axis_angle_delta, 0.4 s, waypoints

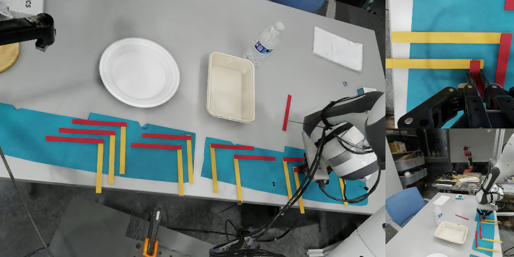R 503 -284 16, -1 0 -100, 94 35 -1, 11. Camera 53 246 865, 45 -17 -88, 27 -91 31

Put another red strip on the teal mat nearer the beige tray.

position: 0.3 0.3 0.2; rotation: 0.20 -0.53 -0.82 1.1; gripper: 0.0
